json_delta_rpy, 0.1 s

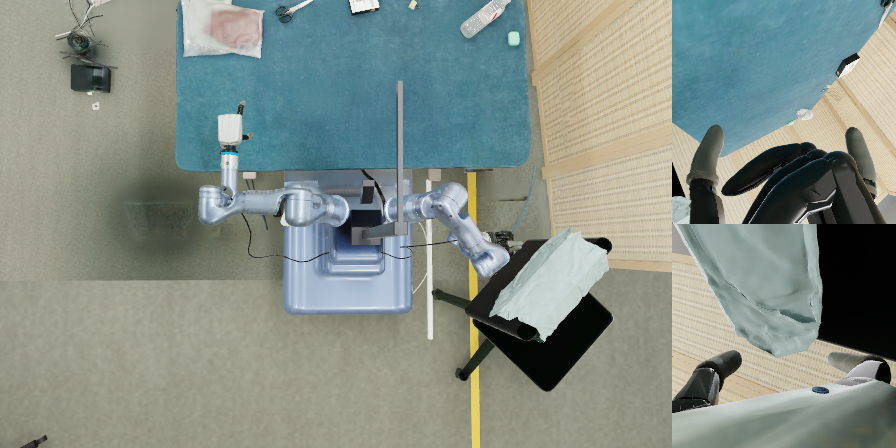R -125 -609 73, -13 -92 38, -19 -35 -92, 71, tips -5 84 134, -13 144 145, -27 84 109, -35 83 78, -49 86 64. L 320 411 205, 47 -67 -57, 85 18 50, 98, tips 30 66 140, 39 151 145, 49 71 98, 49 79 70, 61 81 55. Camera -123 196 1939, 4 -6 -100, -1 -100 6

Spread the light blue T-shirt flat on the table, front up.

{"right": {"position": {"x": -16.8, "y": 4.4, "z": -2.8}, "rotation": {"roll": -0.8, "pitch": -1.6, "yaw": -4.0}, "grip": 0.70}}
